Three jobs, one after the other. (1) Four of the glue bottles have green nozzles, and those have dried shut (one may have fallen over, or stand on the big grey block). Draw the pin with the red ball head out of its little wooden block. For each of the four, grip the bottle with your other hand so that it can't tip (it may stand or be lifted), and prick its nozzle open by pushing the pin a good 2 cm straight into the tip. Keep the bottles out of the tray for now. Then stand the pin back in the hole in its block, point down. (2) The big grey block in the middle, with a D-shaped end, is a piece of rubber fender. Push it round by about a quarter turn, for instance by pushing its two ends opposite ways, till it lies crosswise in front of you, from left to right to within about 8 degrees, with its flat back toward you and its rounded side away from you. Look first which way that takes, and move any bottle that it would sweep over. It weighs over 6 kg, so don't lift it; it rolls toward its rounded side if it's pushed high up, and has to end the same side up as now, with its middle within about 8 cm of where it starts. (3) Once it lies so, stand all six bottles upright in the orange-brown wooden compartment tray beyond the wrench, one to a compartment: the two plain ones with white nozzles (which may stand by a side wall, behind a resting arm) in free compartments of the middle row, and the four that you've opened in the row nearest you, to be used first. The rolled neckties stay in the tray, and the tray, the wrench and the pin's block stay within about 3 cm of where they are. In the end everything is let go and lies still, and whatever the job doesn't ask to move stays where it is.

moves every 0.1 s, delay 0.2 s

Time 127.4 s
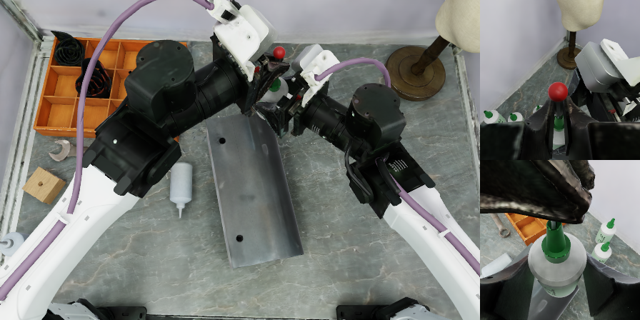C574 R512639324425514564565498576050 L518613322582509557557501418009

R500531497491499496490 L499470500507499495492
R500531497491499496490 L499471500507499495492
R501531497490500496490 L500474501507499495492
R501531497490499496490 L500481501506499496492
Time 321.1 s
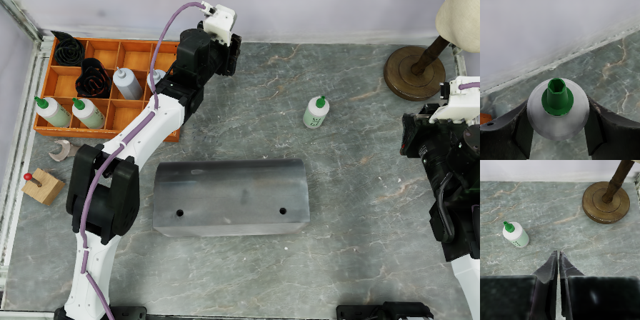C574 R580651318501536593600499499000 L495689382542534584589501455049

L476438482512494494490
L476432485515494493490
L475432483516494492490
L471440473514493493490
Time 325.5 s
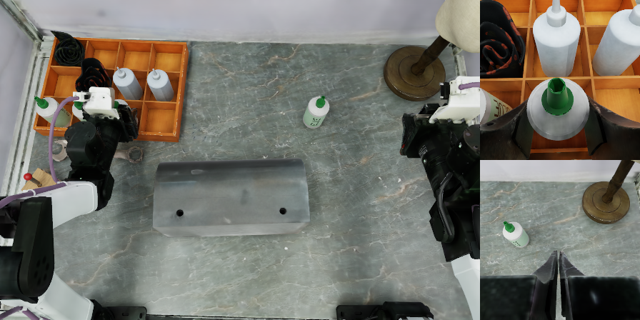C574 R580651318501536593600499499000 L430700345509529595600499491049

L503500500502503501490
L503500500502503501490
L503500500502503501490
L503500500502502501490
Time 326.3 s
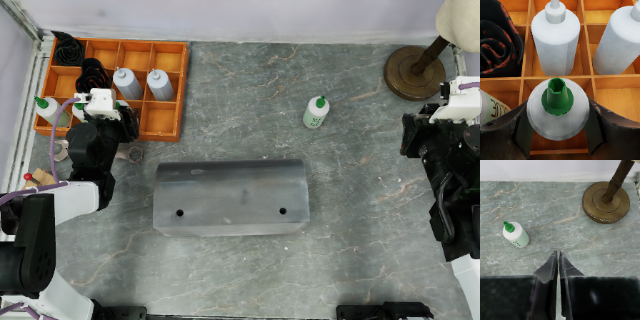C574 R580651318501536593600499499000 L431701345509528596600499491049

L502500499
L502500499
hold
hold
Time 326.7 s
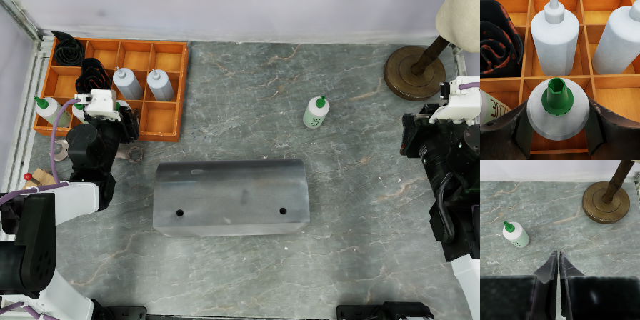C574 R580651318501536593600499499000 L431701345510527596600500490049

hold
hold
L501500500499501500514
L501500500499501500512
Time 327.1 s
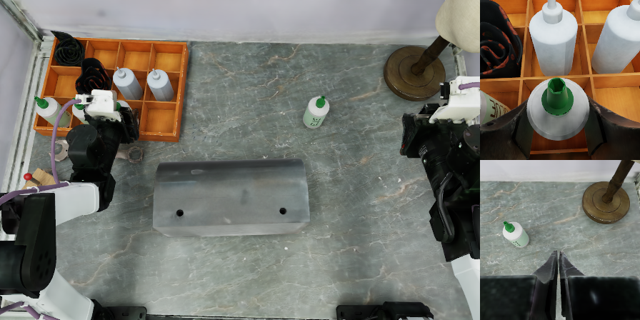C574 R580651318501536593600499499000 L431701345510527596599501489049

L501500500499501500512
hold
hold
hold
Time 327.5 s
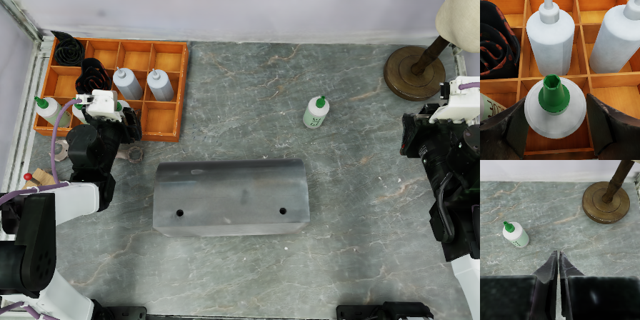C574 R580651318501536593600499499000 L432701345511527596599500488061

hold
L498492490
L497484479
L496475470
L495468467
L500461466
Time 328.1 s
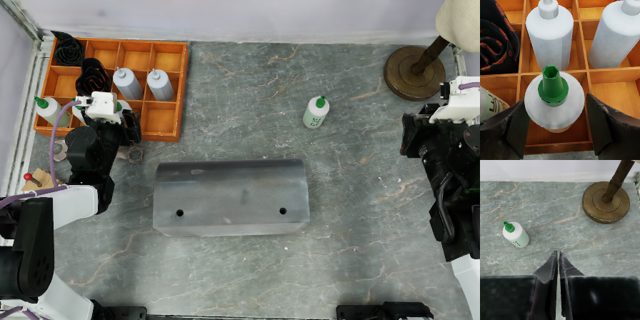C574 R580651318501536593600499499000 L431700342511528595599501488061

L505461462497502500500
L527465471494509500517
L545470483491514501517
L558489495488517501512
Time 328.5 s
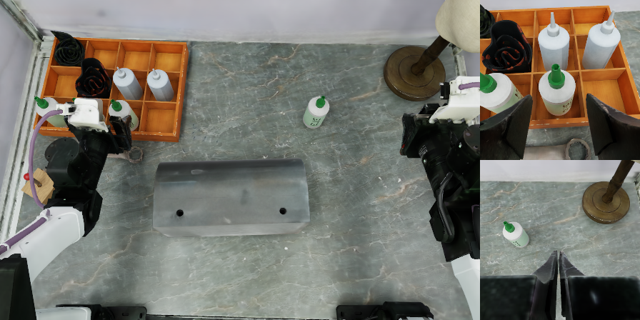C574 R580651318501536593600499499000 L431681332511522597599501488065

L560499502487517502500
L553503503489514502500
L537508502490510502500
L538511504491509502500
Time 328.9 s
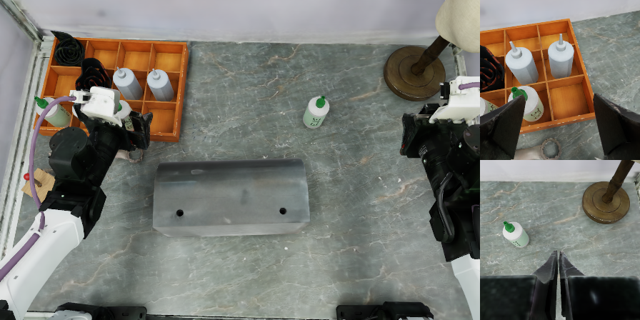C574 R580651318501536593600499499000 L447673333527527592596501472077

L540510505492509502500
L548508508493511502500
L540506506495509502500
L539508506495508502500
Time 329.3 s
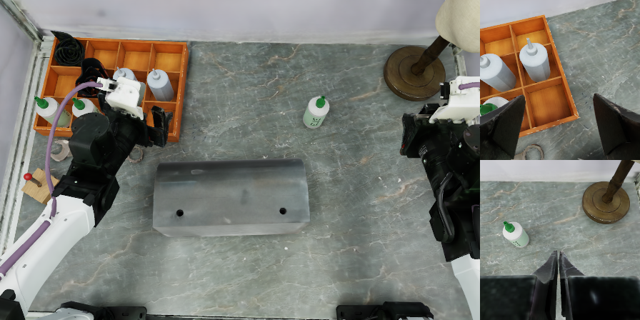C574 R580651318501536593600499499000 L459675335535534587593500462077

L540509506495508503500
L548510509495509503500
L540509507496508503500
L538511506496507503500
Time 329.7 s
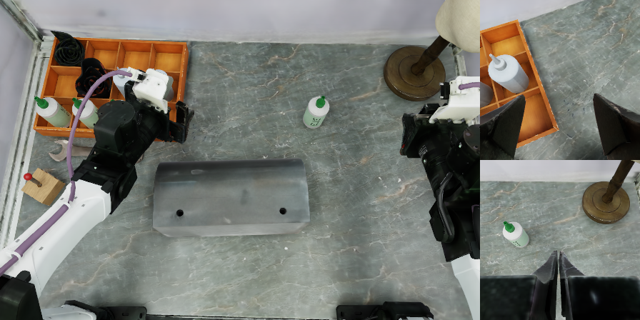C574 R580651318501536593600499499000 L469676337541537583590500455077

L538512506495506503500
L545513508495508503500
L539512505496506503500
L538514503496506503500
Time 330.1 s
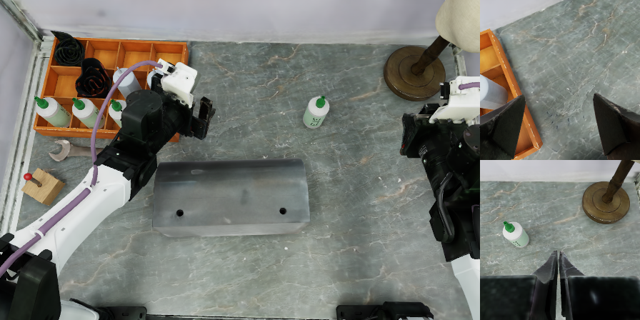C574 R580651318501536593600499499000 L481679339547540578586500448077

L539514502496506503500
L546513504496507503500
L539512502496506503500
L539514499496506503500
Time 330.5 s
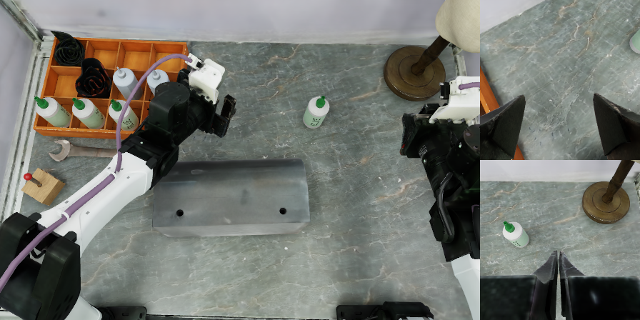C574 R580651318501536593600499499000 L494682342553543573581500441077

L539515498496506503500
L545515500497507503500
L539514498497506503500
L539516494497506503500
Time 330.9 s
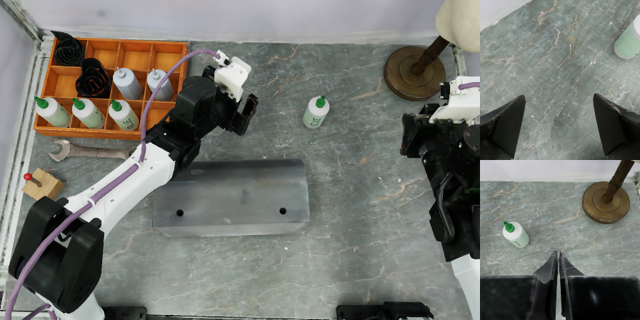C574 R580651318501536593600499499000 L504684343557546569577500437077

L540516493497505503500
L546516493497506503500
L539514493498505503500
L538516491497505503500
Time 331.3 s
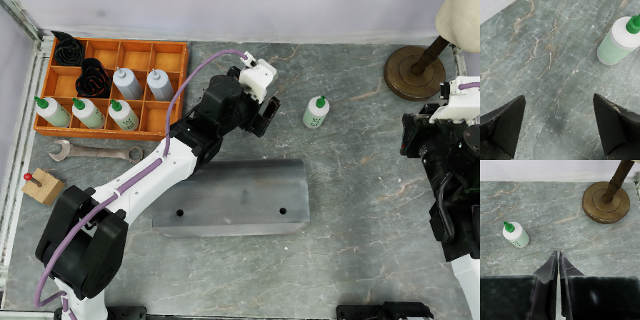C574 R580651318501536593600499499000 L518688342561547563572500431077

L534515491497504503500
L534514494498503503500
L532514492498503503500
L524513491498502503500
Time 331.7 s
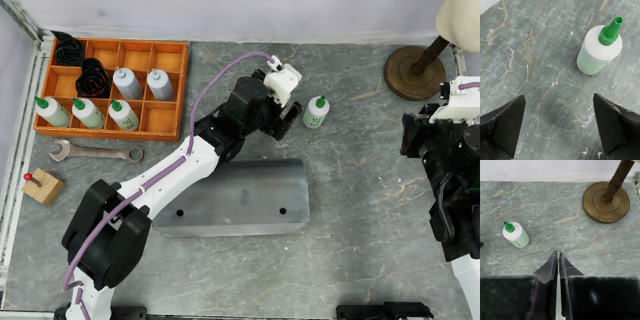C574 R580651318501536593600499499000 L527690341564549560568500427077

L520512493498501503500
L516510495499501502500
L516509497
L515509495499501502500
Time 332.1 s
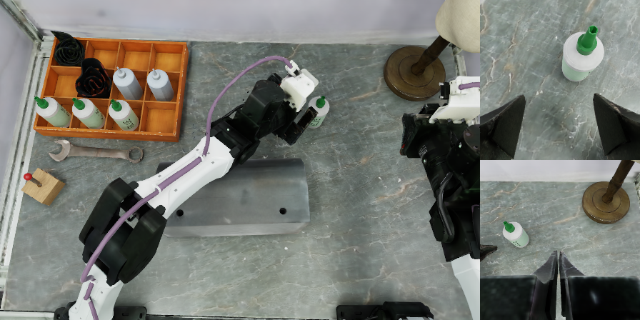C574 R580651318501536593600499499000 L534693339565550557566500425077

L516508495
L515508494
L515508494499501502500
L513509495
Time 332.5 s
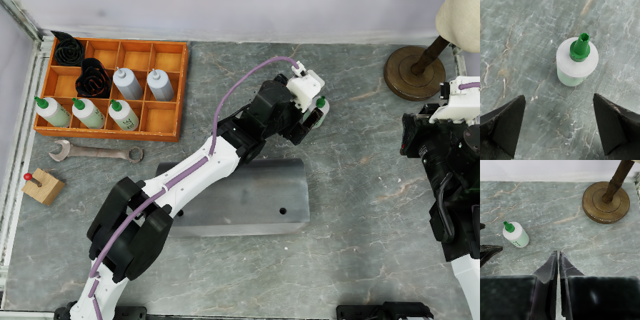C574 R580651318501536593600499499000 L538693339566550556565500424077

L510508496
L507508496
L505507496
L506506496
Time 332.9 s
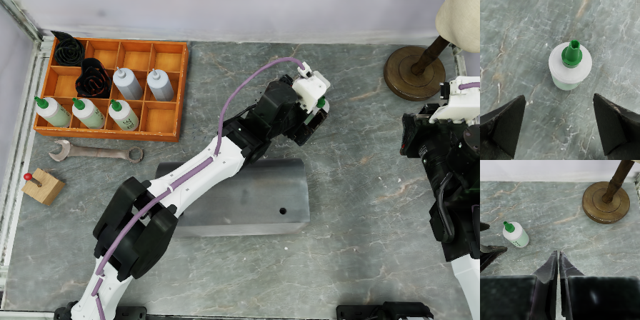C574 R580651318501536593600499499000 L540694339566550555564500423077

L506506496
L506506496
L505505496
L503504497
hold
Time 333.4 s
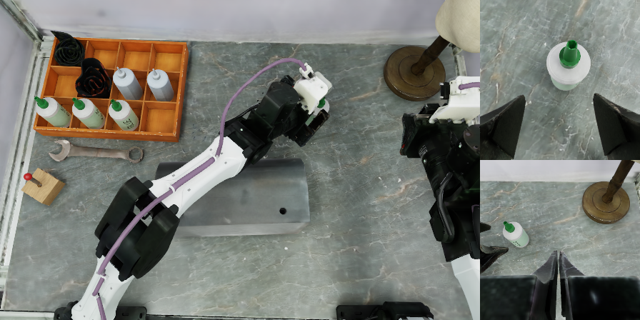C574 R580651318501536593600499499000 L541695338566551555564501423077

hold
L499499502
hold
hold
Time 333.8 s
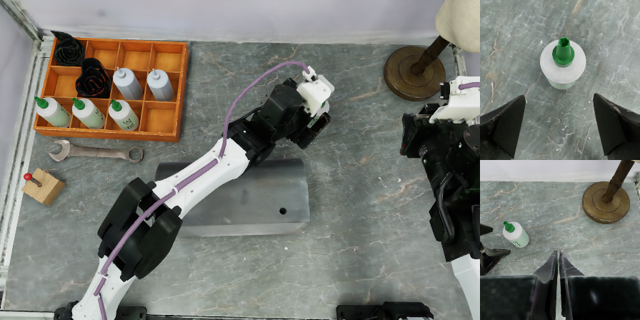C574 R580651318501536593600499499000 L541696337565552555564501423077

hold
L510505505
L518510507
L518512507
L516516504
L514515502
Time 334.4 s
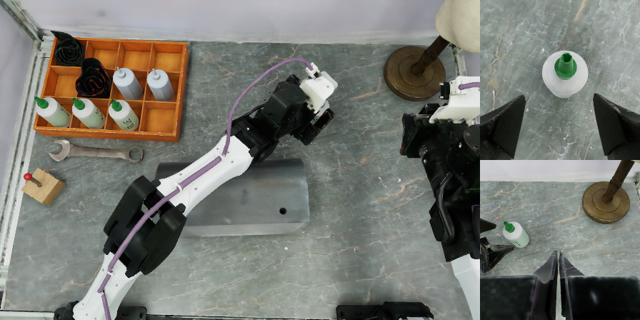C574 R580651318501536593600499499000 L545697341566550556564502423077

L514509505
L512507504
L509507501
L508507500
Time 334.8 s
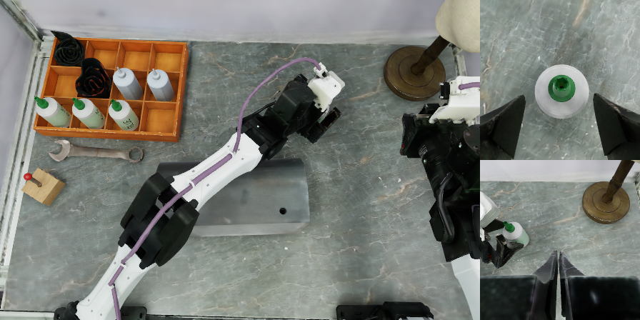C574 R580651318501536593600499499000 L549700343566551556564502423077

L508507500
L508507500
L508507500
L506507499
